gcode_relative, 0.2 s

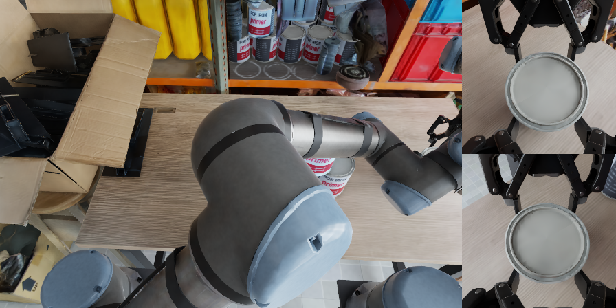R 398 -535 83, -39 33 -86, 65 76 0, 76. L 334 -482 86, 38 -32 -87, -65 -76 0, 76. Camera -109 4 754, 60 6 -80, 6 -100 -3

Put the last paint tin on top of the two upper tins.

T1 G91 G1 X-0.4 Y0.2 Z2.6 A0.0 B0.0 C0.0 S76.0
T2 G91 G1 X1.1 Y-0.8 Z4.0 A-0.1 B-0.1 C0.1 S76.4
